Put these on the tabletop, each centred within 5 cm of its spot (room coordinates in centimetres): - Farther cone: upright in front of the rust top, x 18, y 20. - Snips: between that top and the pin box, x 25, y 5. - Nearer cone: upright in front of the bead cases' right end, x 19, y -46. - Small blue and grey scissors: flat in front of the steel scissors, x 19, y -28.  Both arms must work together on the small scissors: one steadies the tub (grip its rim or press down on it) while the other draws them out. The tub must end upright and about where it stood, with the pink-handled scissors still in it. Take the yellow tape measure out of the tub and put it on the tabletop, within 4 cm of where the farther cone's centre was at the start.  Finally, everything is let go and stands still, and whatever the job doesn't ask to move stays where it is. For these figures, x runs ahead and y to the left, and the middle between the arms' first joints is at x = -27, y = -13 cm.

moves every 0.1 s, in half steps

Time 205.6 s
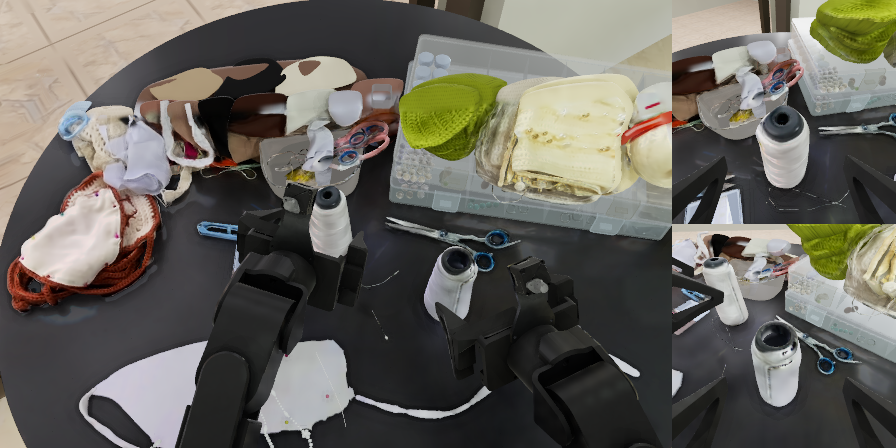C558 R537668334462542582591499542091e585669226 L496668355531542585594499466090e452668245

hold
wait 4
R495502506500500500493 L501502506500500500492
R493504511500500500493 L505506512500500500492
R484512527500498500489 L512510527500500500490
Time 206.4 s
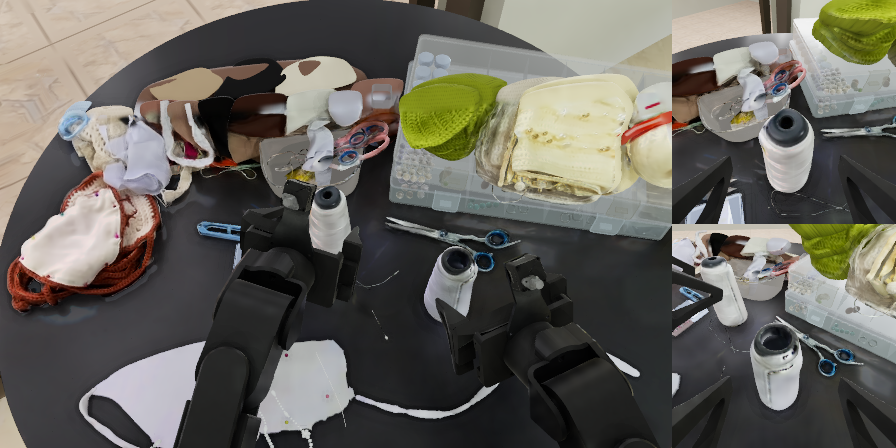C558 R536669336462542582591499542081e584669228 L495668357531542585594500466081e452668246

R477518536500498500493 L521516536500500500494
R472524542 L527520540
R470526540 L531522539e506484545
R479522528 L534516527e505486537
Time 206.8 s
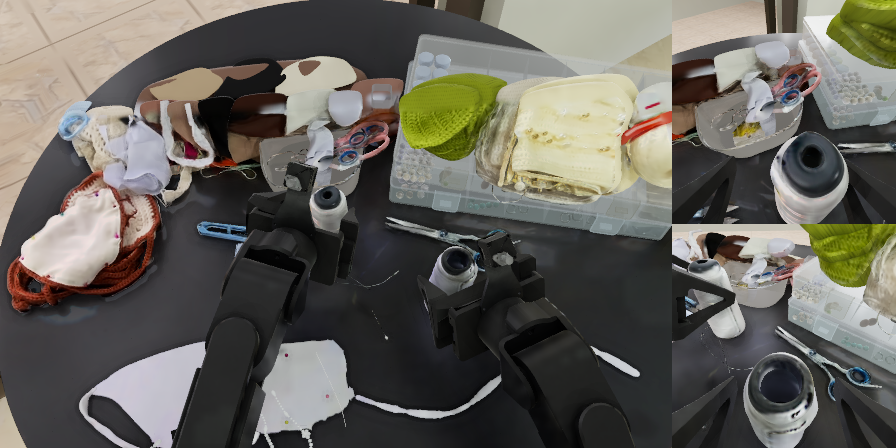C558 R531672344462542582590499543076e581670235 L496672365529542586595500468076e452666253

R488516519 L533510515
R495510508 L520508504
R498504502 L516506499
L516498497
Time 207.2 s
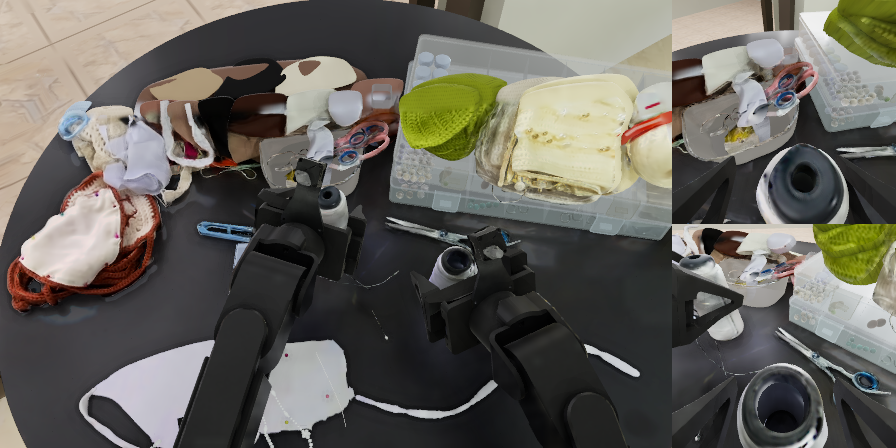C558 R530674346462543582591499542076e579670237 L497673367530543585594501467076e452665255

L516496497
L516496497
L516496497
R500500500500500500460 L514496499500502498460
R500500500500500500460 L514496499500502498460
R500500500500500500469 L510496499500502498470
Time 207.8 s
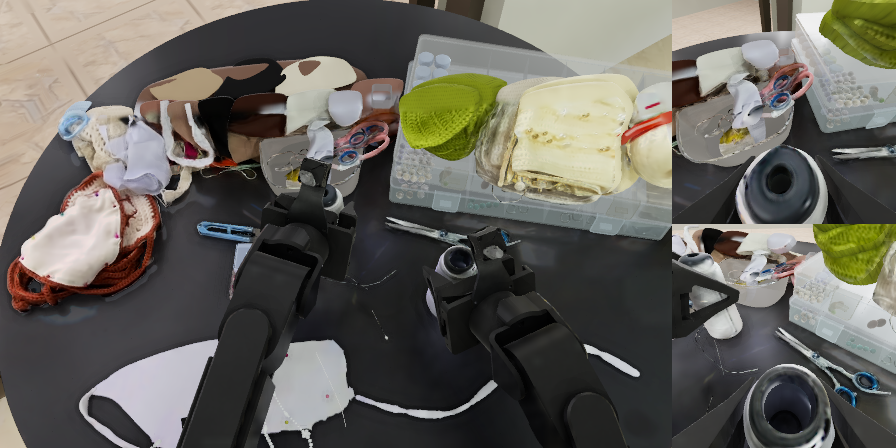C558 R530674346462543582591499543045e579670237 L499673367530542585594500466045e452665255

R500500500500500500486 L504498500500500500486
R500500500500500500486 L500498500500500500487
R500500500500500500486 L502498500500500500487
hold
hold
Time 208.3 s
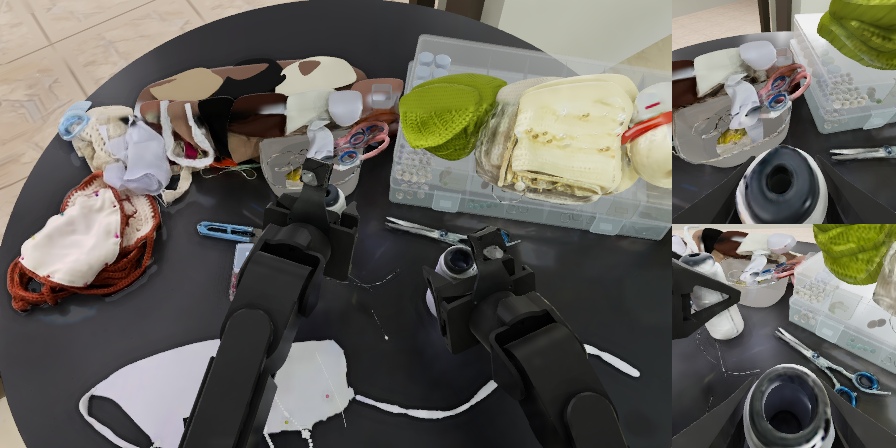C558 R530674346462543582591499543045e579670237 L499673367531542585594500466045e452665256

hold
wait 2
R500492498 L498492500
R502482496 L498484498
R518466500 L487468493
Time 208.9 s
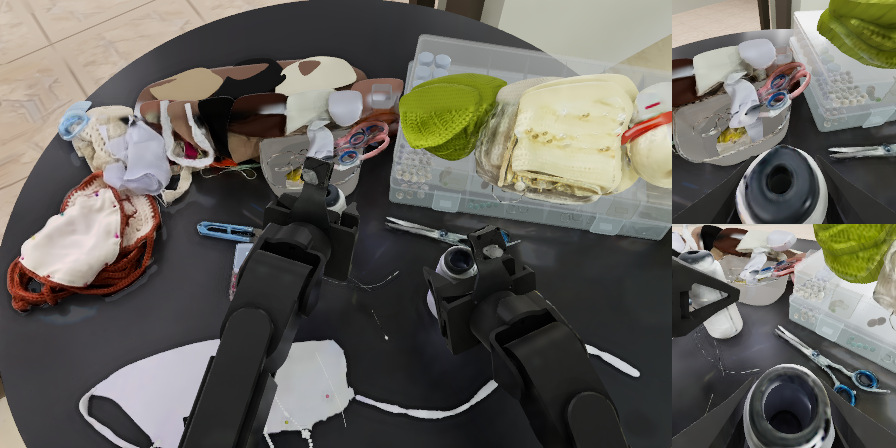C558 R530673345462545581590500543045e580670237 L499672366531544584594500466045e452665256

R532450503502502502490 L473452490
R569444512506510501490 L441452481504496498490e453500484
R607450519508516499490 L412460474504492500490e440502471
R639476520504524496490 L373484465501486506490
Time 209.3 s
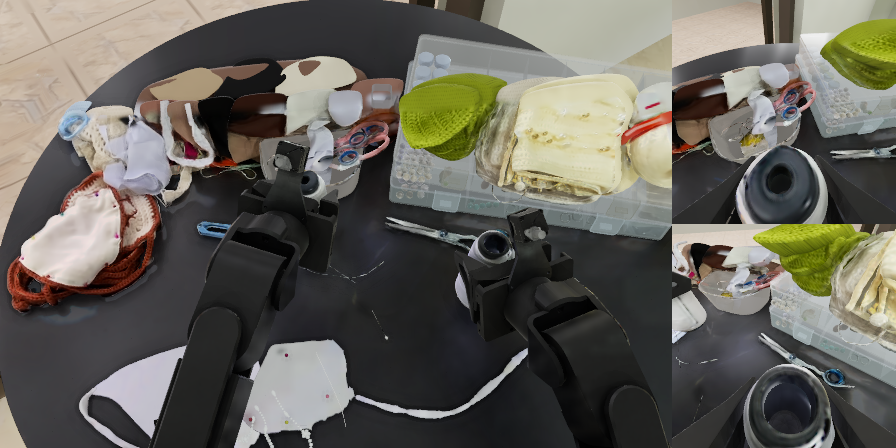C558 R541666347466543584593501537045e584669237 L491662363530542586595499468045e446664253

R651492519504528496490 L364502454500484502490
R649504513502530498490 L364512448500484502490
R654518511498532498490 L358512449500480502490
R636532506496526498490 L360510450500480502490
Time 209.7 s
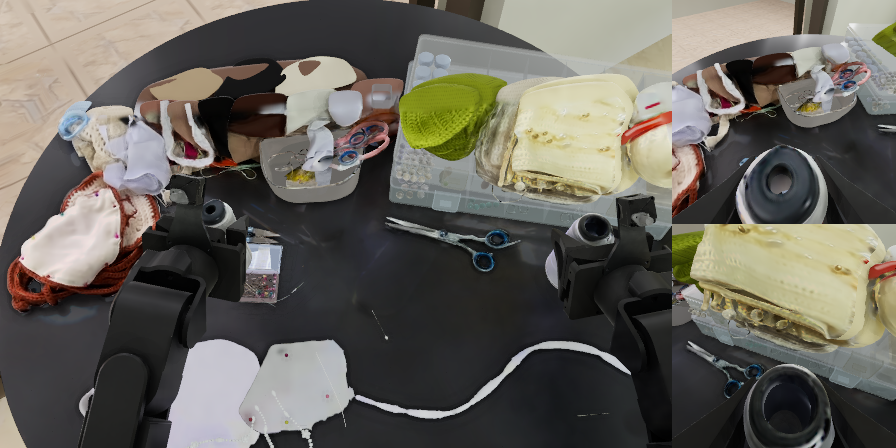C558 R568665351483540590598500518045e591667235 L466664354520543588598498479045e435665240

R620540507496522498490 L364508448502482504490
R586540502496514498490 L362508448502482504490
R562540499496508498490 L360508446500482504490
R538528497 L364510448498482504490
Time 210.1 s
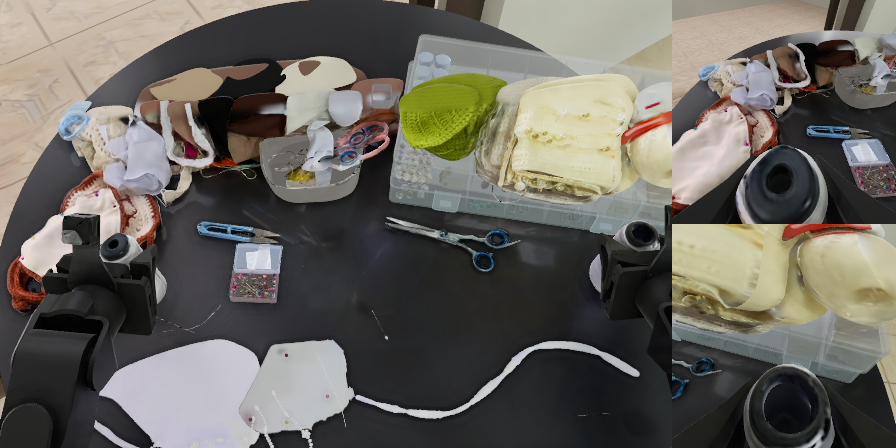C558 R581672353491541591600500510045e595666233 L441666345509542590600497491045e425663227

R529520494 L368510448500482504490
R518508496 L385518456500486504490
R518504496 L401528459498490504490
R516502495 L428534472496494504490
